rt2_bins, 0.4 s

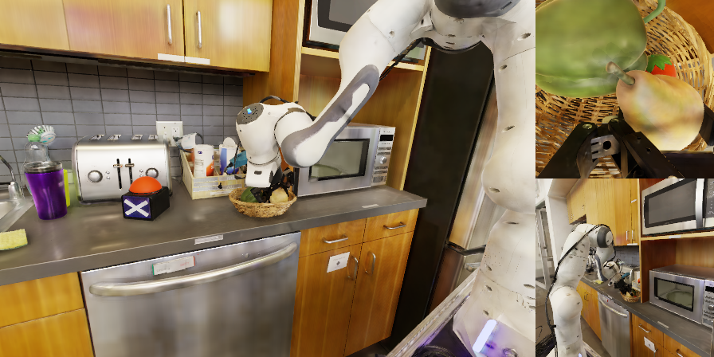R 566 90 204, 26 -53 -81, -26 -85 47, 62. Camera -36 607 500, 76 -59 -28, -60 -80 4

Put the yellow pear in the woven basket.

0 128 128 128 129 128 129 31
